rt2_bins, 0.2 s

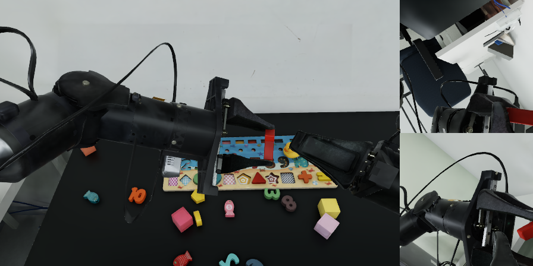R 247 -78 376, 53 84 10, 58 -28 -76, 39. L 269 -32 354, 8 -91 -41, 85 -16 51, 40. Camera 26 40 642, 68 2 -73, -3 -100 -5

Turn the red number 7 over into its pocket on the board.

0 129 129 128 128 128 128 156 128 129 132 119 130 131 255
